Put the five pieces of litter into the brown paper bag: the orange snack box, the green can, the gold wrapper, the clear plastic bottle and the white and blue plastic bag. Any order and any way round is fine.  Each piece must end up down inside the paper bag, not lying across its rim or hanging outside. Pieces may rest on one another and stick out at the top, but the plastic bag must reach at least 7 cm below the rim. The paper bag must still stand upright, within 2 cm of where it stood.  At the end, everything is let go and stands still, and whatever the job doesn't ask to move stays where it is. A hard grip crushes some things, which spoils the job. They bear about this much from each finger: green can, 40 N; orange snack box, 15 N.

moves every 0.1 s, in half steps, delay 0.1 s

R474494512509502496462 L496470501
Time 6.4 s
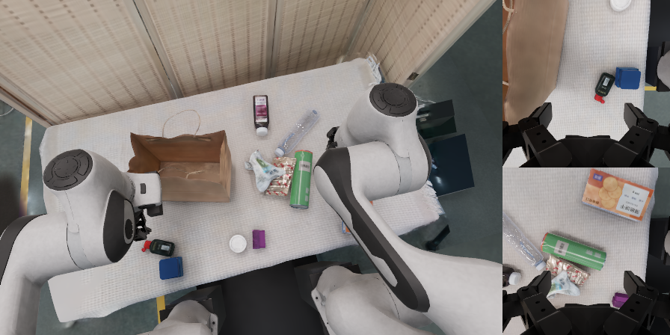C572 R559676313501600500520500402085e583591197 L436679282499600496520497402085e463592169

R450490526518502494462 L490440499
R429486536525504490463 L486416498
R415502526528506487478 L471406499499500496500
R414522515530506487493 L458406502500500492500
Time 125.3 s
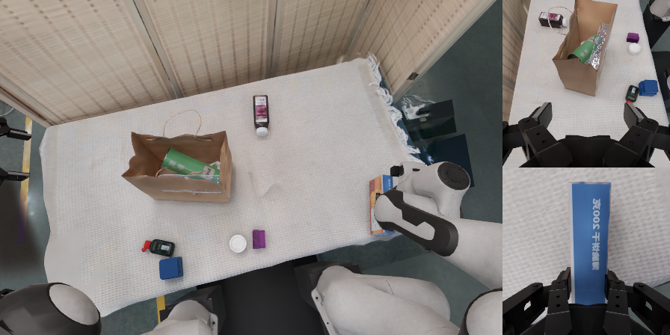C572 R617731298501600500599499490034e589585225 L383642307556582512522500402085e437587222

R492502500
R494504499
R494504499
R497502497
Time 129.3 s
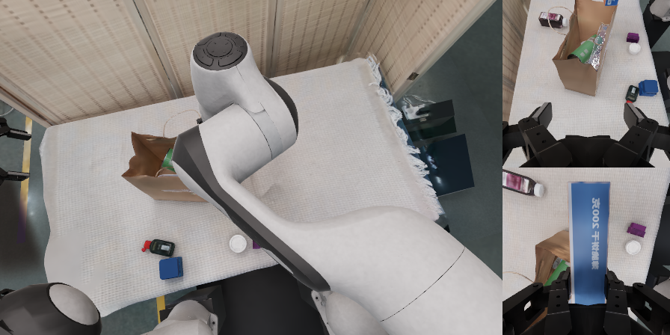C572 R489654316496600499531500405034e568584224 L383642307556582512522500402085e437587222

R432478532502532490500
R437478536505532487500
R436480539505532487500
R434480539505532487500
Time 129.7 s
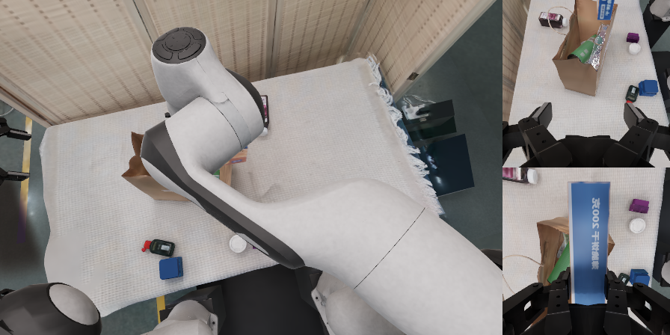C572 R475654316495600496519498402034e564585235 L383642307556582512522500402085e437587222

R438480540507530487500
R460480537507524487500
R467478533507522487500
R478476531507520487500
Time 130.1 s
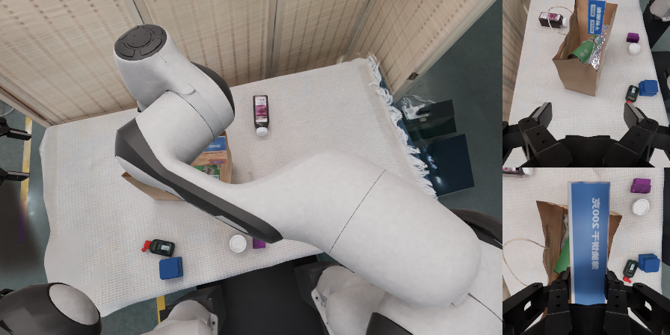C572 R463656318495600496509496401034e560586245 L383642307556582512522500402085e437587222

R482474530509520488500
R486472531509518488500
R492472531511516488500
R498472531511516488500
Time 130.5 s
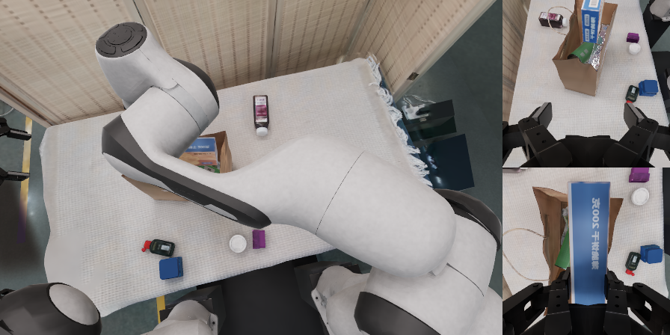C572 R456656319495600495504495400034e557589252 L383642307556582512522500402085e437587222

R503472530511516488500
R505472530511514488500
R505472530511514488500
R505472530511514488500
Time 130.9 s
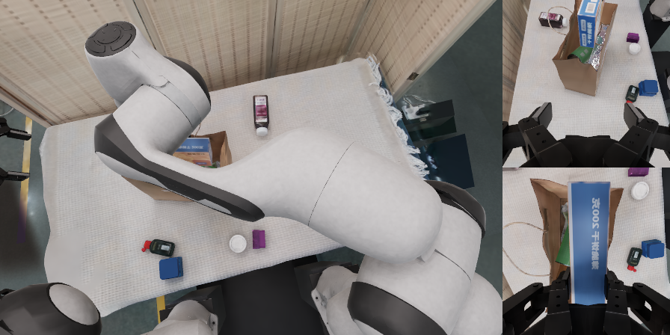C572 R453657319495600494502494400034e555590254 L383642307556582512522500402085e437587222

R511472530511514488500
R515470529511512488500
R522470528511510488500
R524468529513510489500
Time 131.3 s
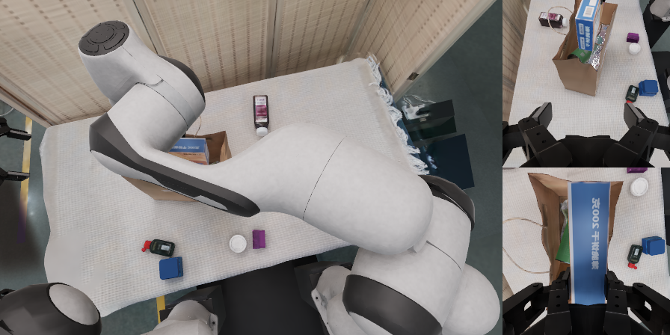C572 R451657319495600494500494400034e554591256 L383642307556582512522500402085e437587222

R526468527513510489500
R526470527513510489500
R521472524511508490500
R516480519508506494500
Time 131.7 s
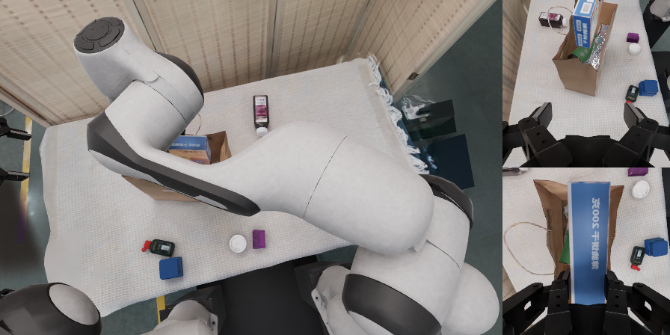C572 R452655321498600496498496400034e554591257 L383642307556582512522500402085e437587222

R512490511505504495500
R507500506
R504506501
R500506500
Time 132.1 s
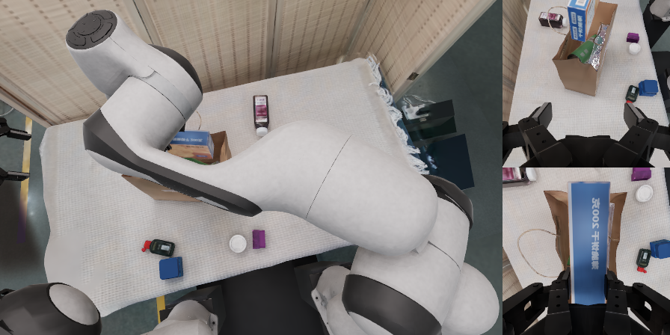C572 R454652323500600500495500400034e554591257 L383642307556582512522500402085e437587222

R500506498
R500504500
hold
hold
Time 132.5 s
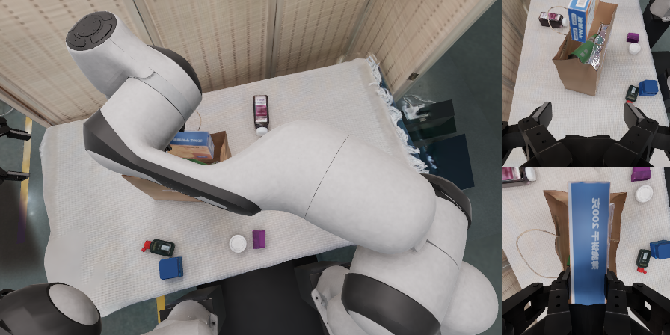C572 R454653323501600499495499400034e554591257 L383642307556582512522500402085e437587222

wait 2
R503530503501500513500
R504560507502498523500
R507580506501498529500
R518592501500498533500
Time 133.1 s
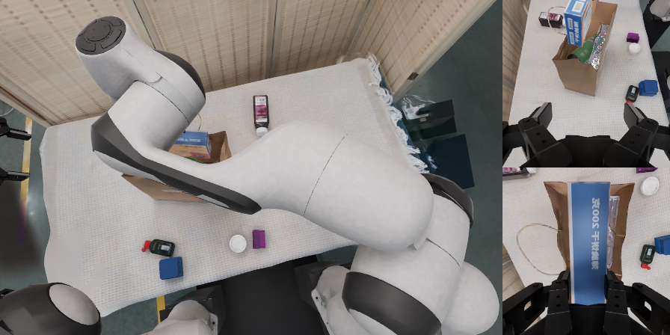C572 R452657325495600500495500400034e554591257 L383642307556582512522500402085e437587222

R528590497501498535500
R530578495504500534500
R533570494504500524500
R531560491504500516500
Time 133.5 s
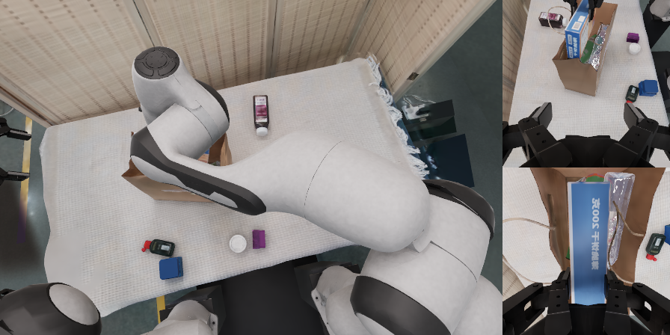C572 R451673326479598499496499400034e557589254 L383642307556582512522500402085e437587222

R525548492502500509500
R518536494502500509500
R515526498500500506500
R513518499500500506500
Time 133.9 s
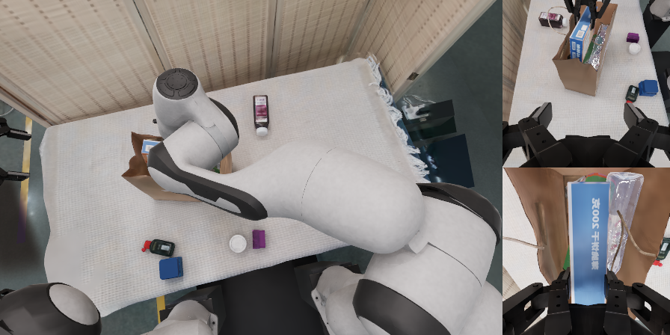C572 R453682325477597500496500400034e558589253 L383642307556582512522500402085e437587222

R510516501500500506500
R508514502500500508500
R505516503500500508500
R505518503500500506500
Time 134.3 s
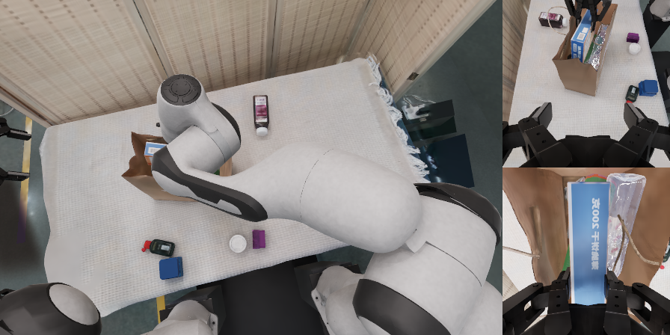C572 R454685325477597501496500400034e558589253 L383642307556582512522500402085e437587222

R505520503500498506500
R503516503499498506500
R503512505499498506500
R500508506499498506500
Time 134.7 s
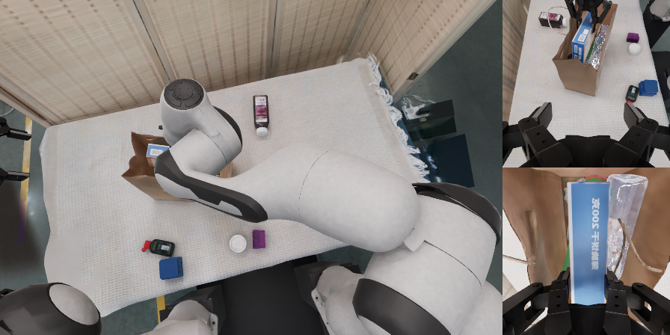C572 R455687324477597501495500400034e558589254 L383642307556582512522500402085e437587222

R500504506500498506516
R500504506500498506516
R500504506500500506516
R501504502
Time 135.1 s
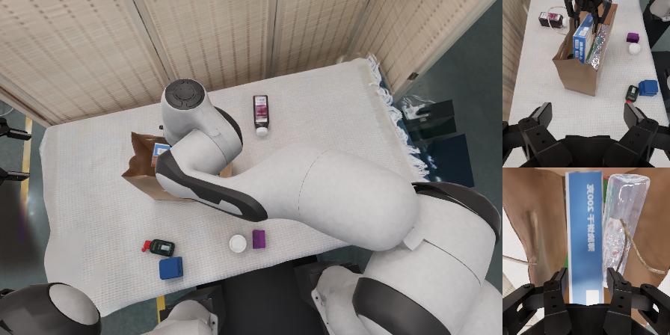C572 R455687325476597501496501400048e558589254 L383642307556582512522500402085e437587222

hold
R499500496
R499498496
R499496496
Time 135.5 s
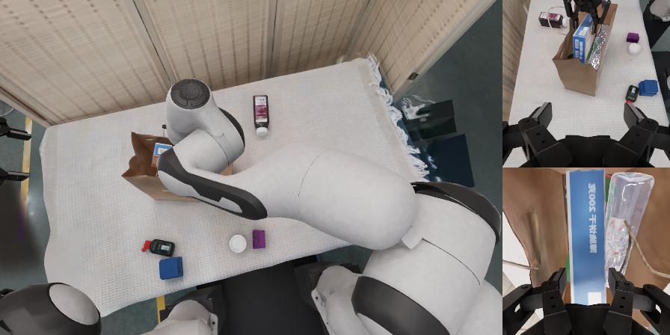C572 R455688326474597501496500400050e558589254 L383642307556582512522500402085e437587222

R500496498
R502496499
R504496501
R504496501
R504496501
R504496499
R502496499
R502496499
R502496499
hold
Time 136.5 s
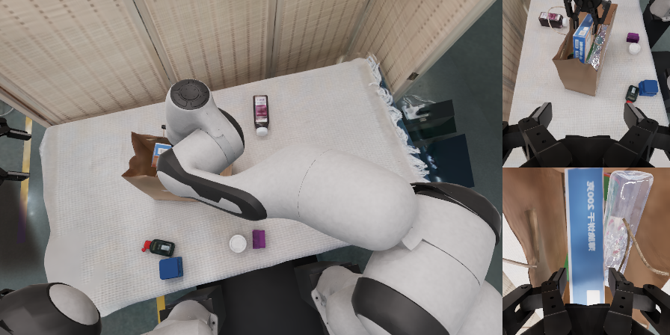C572 R454688325474596501496500400050e558589254 L383642307556582512522500402085e437587222

hold
R502502499
R502502499
R502502499
hold
R502456499
R502412500
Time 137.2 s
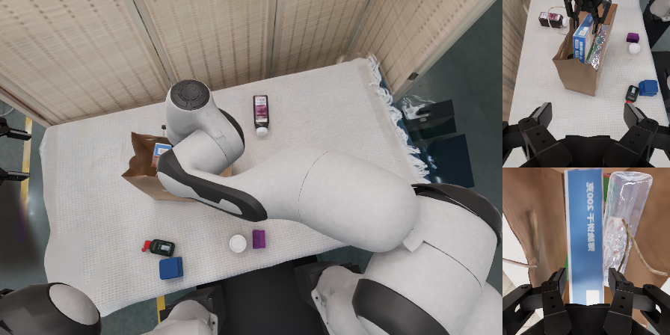C572 R455687325474597501496500400050e558588253 L383642307556582512522500402085e437587222

R502370500
R500342502
R499336504
R499340504
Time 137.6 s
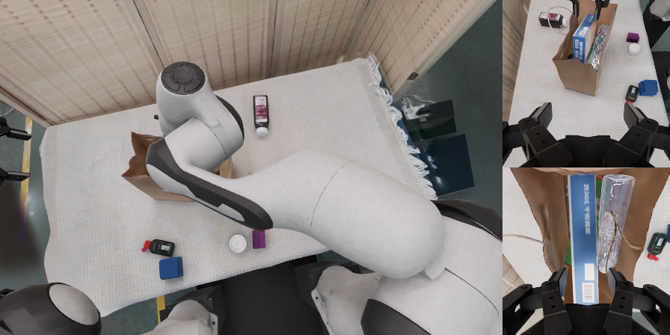C572 R455671324474597502495500400050e560587247 L383642307556582512522500402085e437587222

R498392508
R498444510
R497486512
R497508512
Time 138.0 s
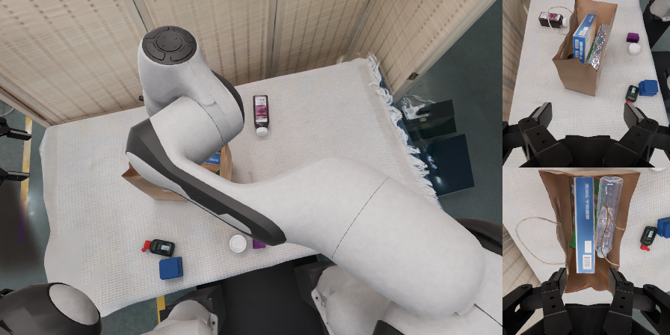C572 R455653324474596503496502400050e561585242 L383642307556582512522500402085e437587222

R497510512
R495510511
R495508511
R493506511
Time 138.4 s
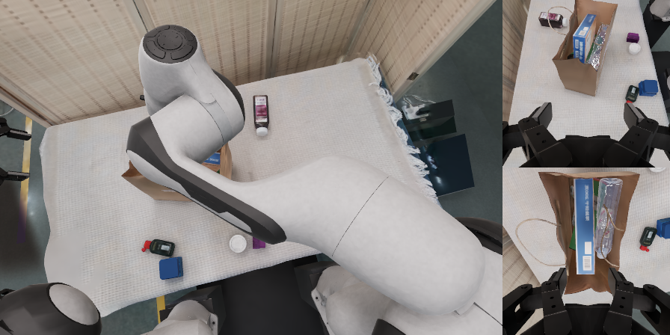C572 R456654324474597502495501400050e561586242 L383642307556582512522500402085e437587222

R494500509
R492496506
R495494503
R498494501
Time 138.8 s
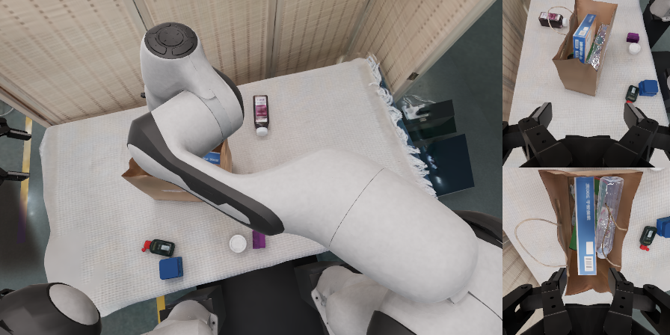C572 R455655325474596501495500400050e561586244 L383642307556582512522500402085e437587222

hold
hold
hold
hold
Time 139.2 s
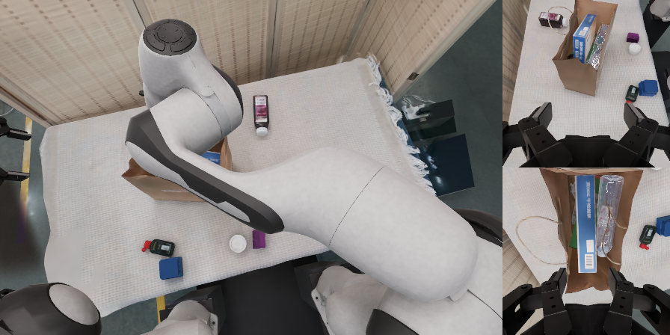C572 R455654325474596501496499400050e561586245 L383642307556582512522500402085e437587222

hold
R504504501
R504504501
R504504501
R504502501
R504502501
R504502501
R502502500
R502502500
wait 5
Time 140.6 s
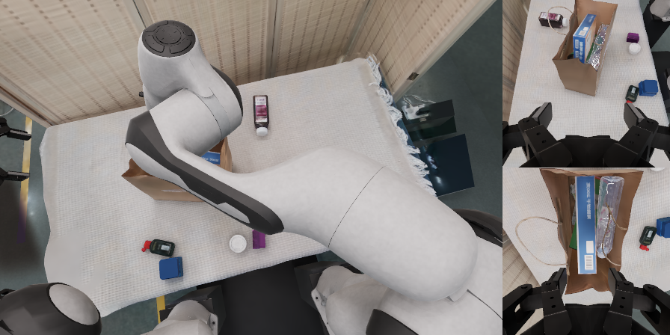C572 R455654325474597501496500400050e561586245 L383642307556582512522500402085e437587222

hold
hold
hold
hold
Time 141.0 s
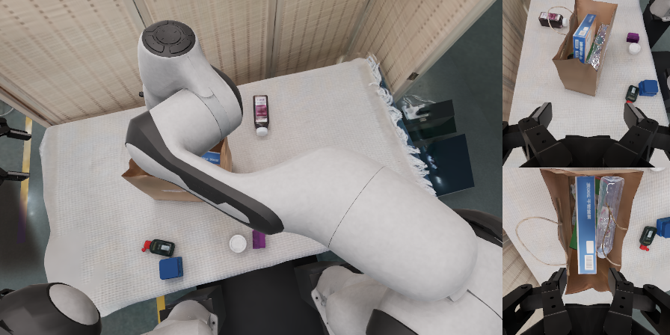C572 R455654325474597501496500400050e561586245 L383642307556582512522500402085e437587222

done
